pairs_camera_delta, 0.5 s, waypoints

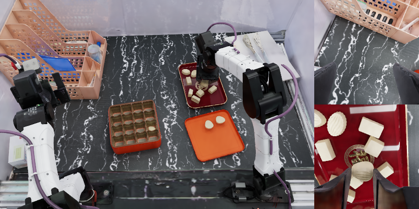R 202 -102 1103, 5 14 99, 100 6 -6, 34. L -367 -24 874, -32 -35 88, 92 -35 19, 91. Camera 929, -3 -53 -85

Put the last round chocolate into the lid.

R: position x=+32 y=+143 z=-120 rotation rx=-2.2 ry=-12.6 rz=-21.8 grip=-13 | L: position x=+0 y=+0 z=+0 grip=+1
